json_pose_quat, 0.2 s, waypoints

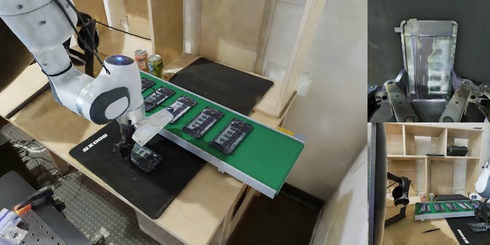R 456 -11 9, 0 0 -100, 100 -1 0, 76. Camera 102 -468 646, 60 44 -67, 59 -81 -1
{"arm": {"position": [0.456, -0.011, 0.009], "rotation": [0.000, -0.711, -0.703, -0.003], "gripper": 0.076}}

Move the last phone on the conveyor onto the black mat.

{"arm": {"rotation": [0.001, -0.712, -0.702, -0.002], "gripper": 0.036}}
